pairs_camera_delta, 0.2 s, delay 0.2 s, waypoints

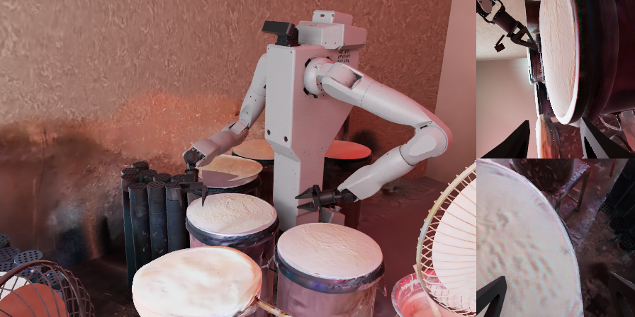R -199 197 1965, 4 92 -38, -100 4 0, 89. L 258 187 1953, -97 19 11, 22 92 33, 44. Camera 888, 0 -94 -34

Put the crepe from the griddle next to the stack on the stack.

R: position x=+1 y=+7 z=+5 rotation rx=+0.2 ry=+0.3 rz=-0.1 | L: position x=-1 y=+11 z=+4 rotation rx=-0.3 ry=+0.1 rz=+1.0 grip=-1
